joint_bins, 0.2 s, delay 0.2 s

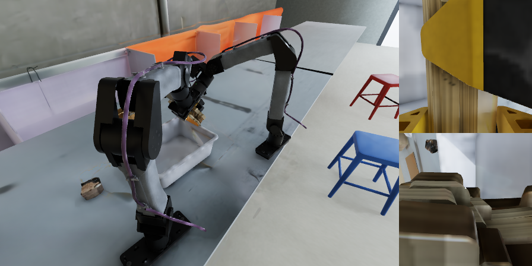R joints 29 94 69 -34 -47 41, 277 -18 186, -4 81 -58, 2 -58 -82, 83. L joints -54 83 74 -42 2 -63, 224 -8 220, 33 -52 -79, 4 -83 56, 43. Camera -279 418 601, 58 -56 -60, -69 -72 0

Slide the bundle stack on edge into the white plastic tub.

128 128 128 128 128 128 255 128 128 128 128 128 128 90
